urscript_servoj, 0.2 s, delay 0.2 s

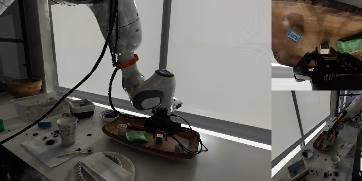R joints -42 40 19 -113 12 167 -56, 623 -241 42, 34 11 -94, -27 96 1, 54. Camera -5 -461 419, 84 49 -23, 51 -86 3
servoj([-0.7329, 0.7066, 0.3391, -1.9727, 0.2123, 2.9145, -0.9858])
rq_move(98)

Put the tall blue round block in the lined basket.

servoj([-0.7339, 0.7002, 0.3402, -1.9776, 0.2109, 2.9122, -0.9775])
